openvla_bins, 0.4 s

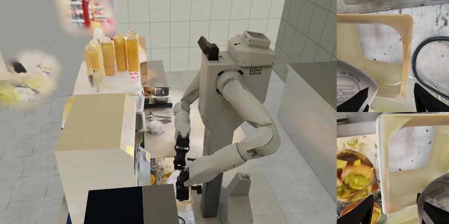R 58 372 1787, -12 95 29, 1 30 -96, 53. L 68 462 1639, -11 65 76, -3 76 -65, 53. Camera 1467, 0 -83 -56

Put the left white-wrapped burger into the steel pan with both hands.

129 133 132 128 125 129 159 129 133 132 128 125 131 160
